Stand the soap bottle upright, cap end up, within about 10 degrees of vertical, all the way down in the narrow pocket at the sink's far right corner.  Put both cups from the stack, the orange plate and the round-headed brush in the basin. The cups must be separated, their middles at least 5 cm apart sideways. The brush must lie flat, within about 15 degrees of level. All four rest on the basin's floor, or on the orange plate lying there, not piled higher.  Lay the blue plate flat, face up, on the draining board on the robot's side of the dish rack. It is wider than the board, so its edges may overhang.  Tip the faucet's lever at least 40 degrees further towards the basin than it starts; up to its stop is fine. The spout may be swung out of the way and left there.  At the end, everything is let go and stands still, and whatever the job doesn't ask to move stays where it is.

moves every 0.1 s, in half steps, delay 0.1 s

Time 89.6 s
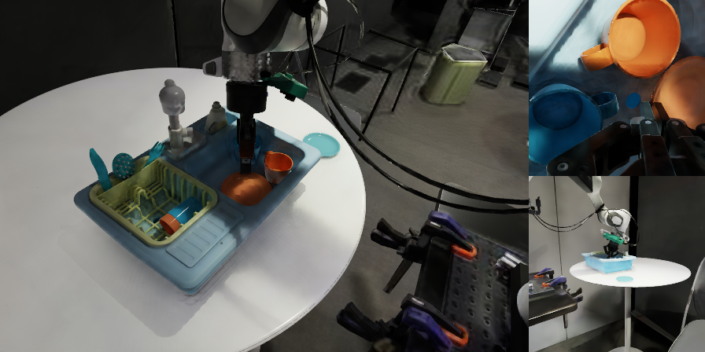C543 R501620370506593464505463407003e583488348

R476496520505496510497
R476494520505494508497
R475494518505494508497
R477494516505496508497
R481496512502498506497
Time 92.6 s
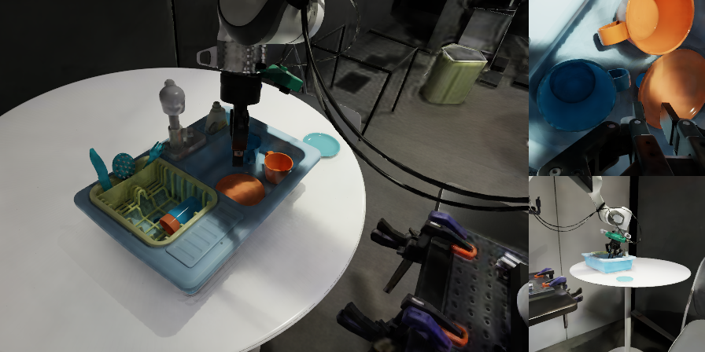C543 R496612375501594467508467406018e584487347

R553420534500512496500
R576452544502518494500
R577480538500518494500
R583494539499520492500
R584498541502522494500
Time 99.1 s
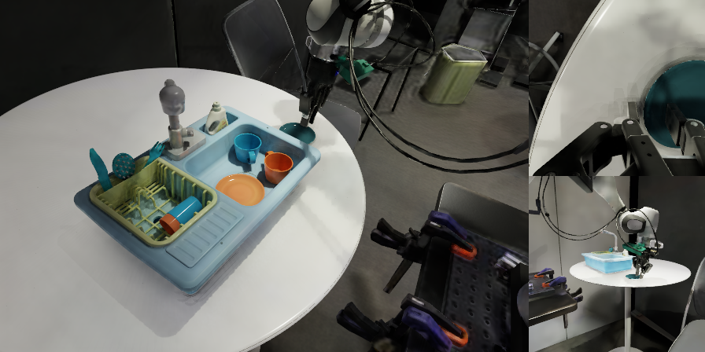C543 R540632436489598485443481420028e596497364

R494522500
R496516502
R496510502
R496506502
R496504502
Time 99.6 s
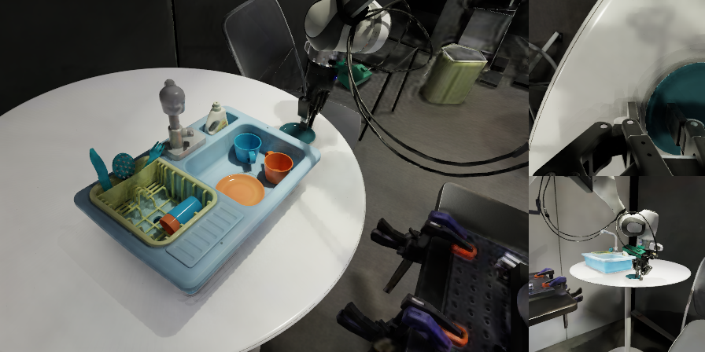C543 R540635435489598484443481420028e596498364

R496504502
R498504502
R502504502
R504504502
R504502502
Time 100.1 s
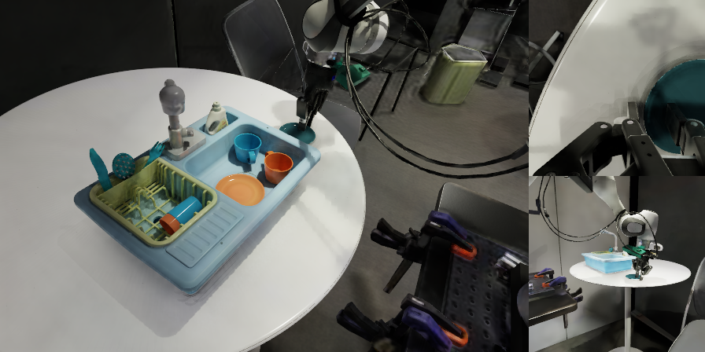C543 R539635435490598485444482419028e595498364

R504502500
hold
hold
hold
hold
R500502498500500500472
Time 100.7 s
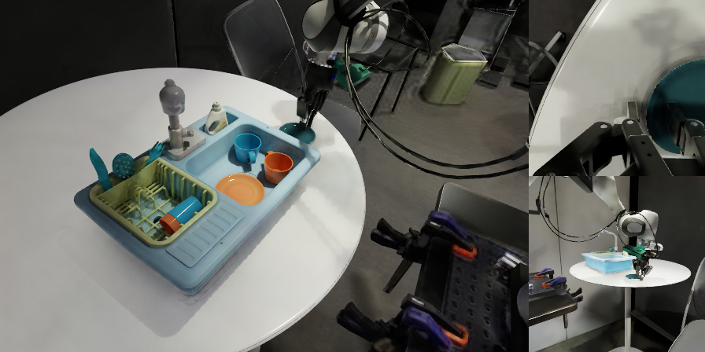C543 R539635436490598485444483419028e595498364

R500502498500500500472
R500502498500500500475
R498502496500500500484
R498502494500500500489
R498504494498500500490
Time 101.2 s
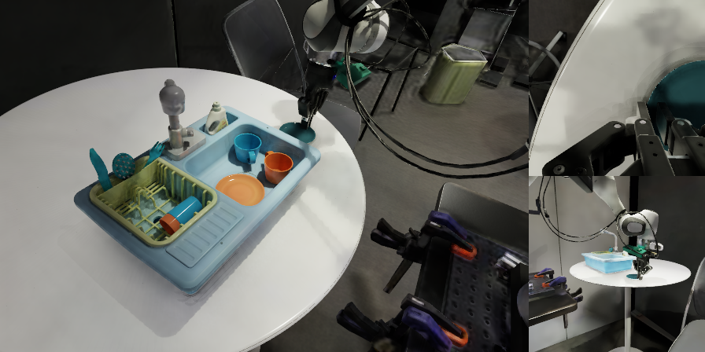C543 R540635436490599486444483419010e595498364

R498504494498500500490
R497504492498500500490
R497504492
R498504494
R497504492
R497504492
R497504492
R497504492
R497504492
R498504494
R498504494
R497504492
R497456492498502502490
R497408492496502502490
R497362492493504507490
R501326486487506509493
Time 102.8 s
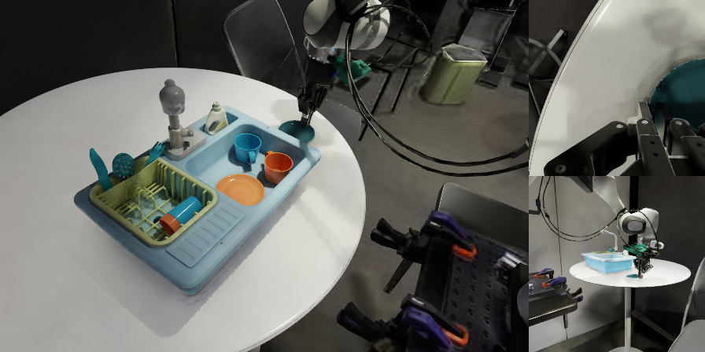C543 R539629438490599487443483420005e596495362

R505354484487504507500
R502362472487504509500
R495372458485504511500
R482396431483504511496
R477412412485504511496
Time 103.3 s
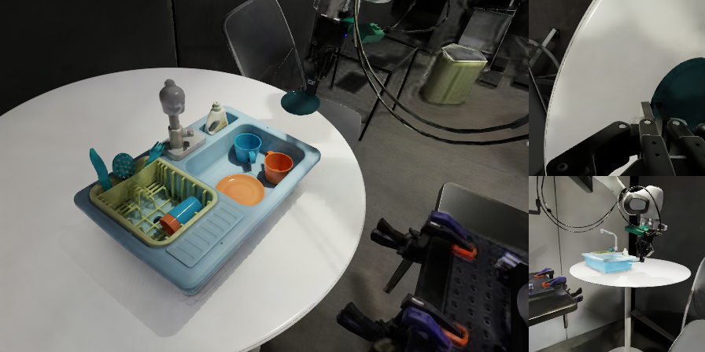C543 R538606437484597482440476423004e599486356

R471440392487502509496
R470460378489502507496
R472472374488502505496
R480476399492502505496
R480478403494502504496
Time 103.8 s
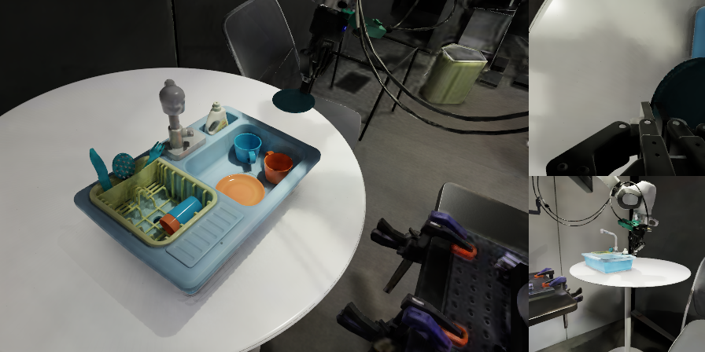C543 R531602421481595476440469426004e601479350

R476478404496504506496
R471478396496504506496
R479478409
R478478407498502504496
R476478404498502504496
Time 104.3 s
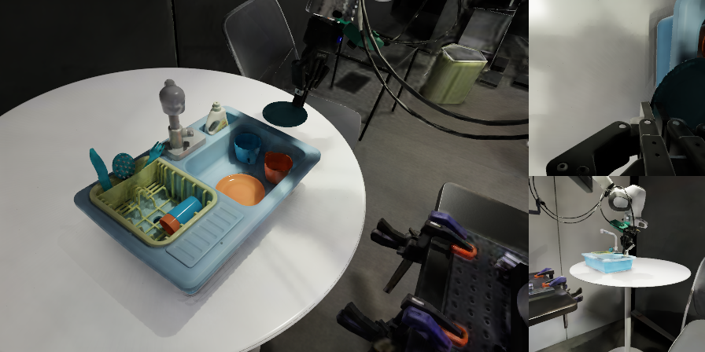C543 R526602407478594473440465428004e601475344

R471478396496504506496
R479478411498502504496
R479478409498502504496
R478478407498504504496
R474480400498504506496
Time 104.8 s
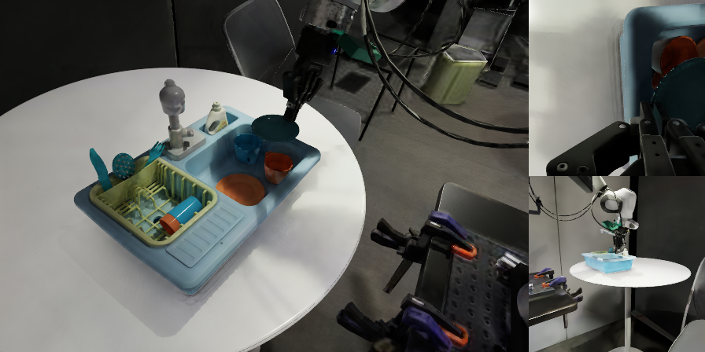C543 R521602393476593471439462430004e600472339

R479480415
R479480411498502504496
R479480409498502504496
R474480402496504506496
R479480417
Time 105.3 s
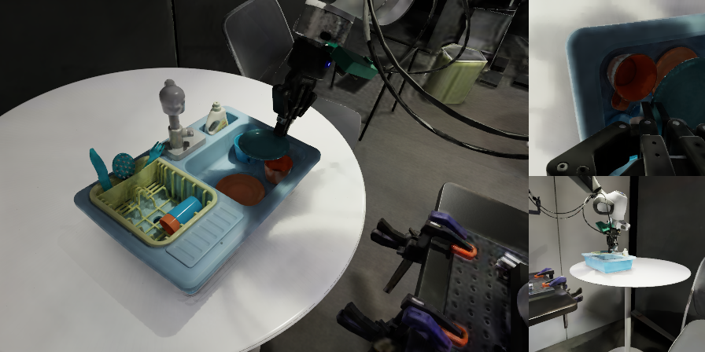C543 R514603376472591469439458433004e600469333

R479480413
R479480411498502504496
R474480402
R481482417498502504496
R479482415498502504496
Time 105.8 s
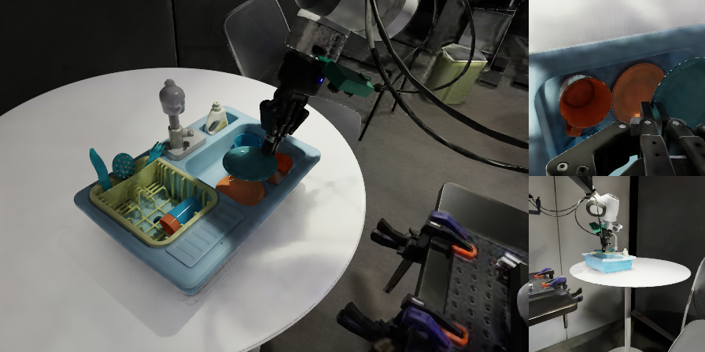C543 R509603363471590467439456434004e599468329

R479482413498504504496
R474482406498504506496
R481482419
R481482417500502504496
R479484415498502504496
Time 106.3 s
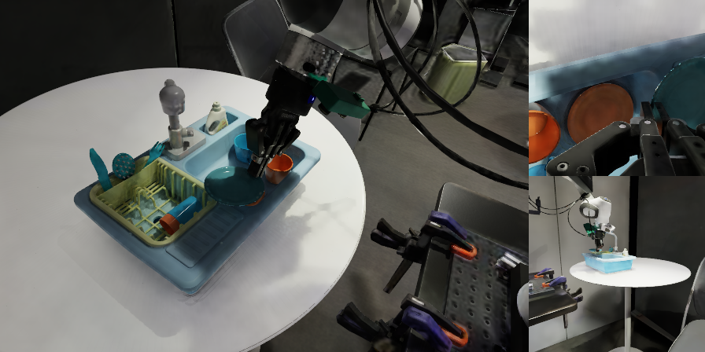C543 R504603349468588465439453437004e597467325

R477484410
R482484423
R484488429500502504496
R487492441
R490494447
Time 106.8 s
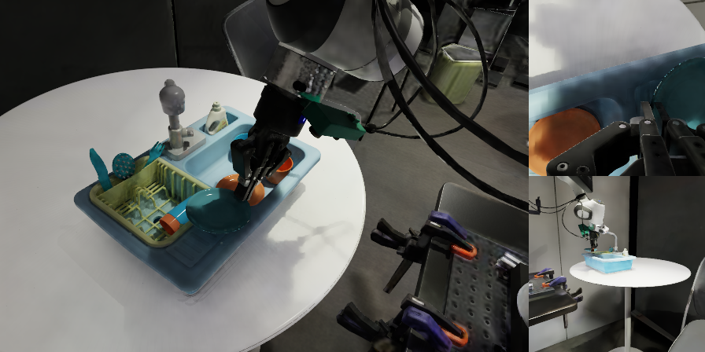C543 R499603337466587464438451439004e596466322

R495492462
R498494472
R499496482500500502496
R501502486
R499508488
